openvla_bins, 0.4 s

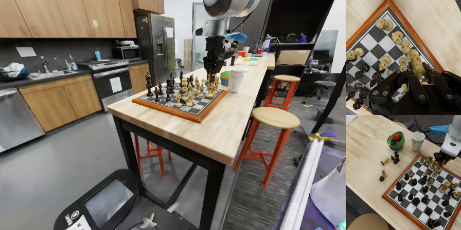R 174 -170 602, 3 87 49, 25 47 -85, 27. Camera 271, -3 -87 -49

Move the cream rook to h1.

127 130 129 128 128 128 119
